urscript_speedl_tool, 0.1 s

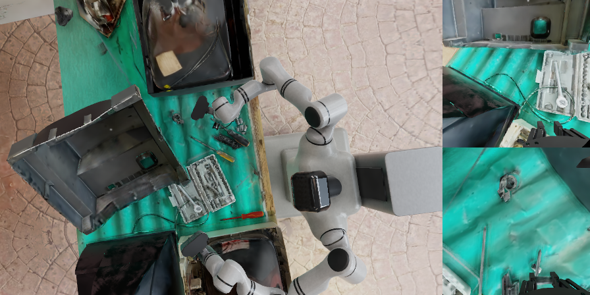R -21 1448 200, -7 100 0, 41 3 91, 28. L -114 1291 -277, -38 91 17, 77 21 60, 21. Camera 1511, -1 100 6, 100 1 0

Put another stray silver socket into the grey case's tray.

speedl(in_tool([-0.018, -0.128, 0.005, 0.04, 0.10, -0.36]), a=5) # right
rq_move(255) # right
speedl(in_tool([0.000, 0.000, 0.000, 0.00, 0.00, 0.00]), a=5) # left
rq_move(174) # left
